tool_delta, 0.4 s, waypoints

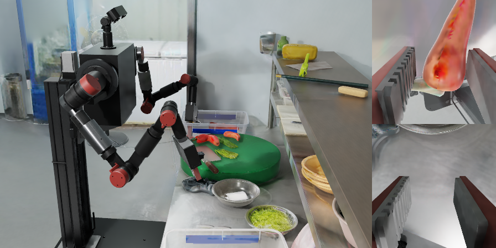R 39 731 1448, 32 94 11, 32 0 -95, 29. L 22 844 2146, -7 93 -36, -18 -37 -91, 32. Camera 875, 0 34 94, 100 0 0

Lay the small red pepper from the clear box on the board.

R500500500500500500499 L500501502499500500495
